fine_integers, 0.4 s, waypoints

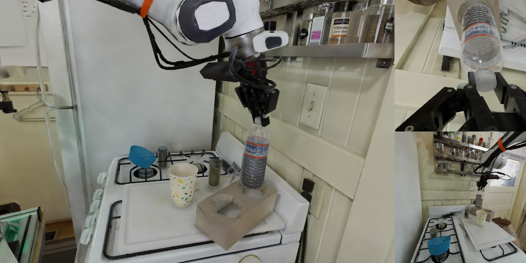R 662 -136 349, 35 -5 -94, 2 100 -5, 27. Camera 254 -556 501, 44 84 -32, 89 -46 5
66226,-13553,34908,112,27825,-722,2733

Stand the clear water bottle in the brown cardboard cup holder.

66597,-13672,32433,-1,27795,-715,0
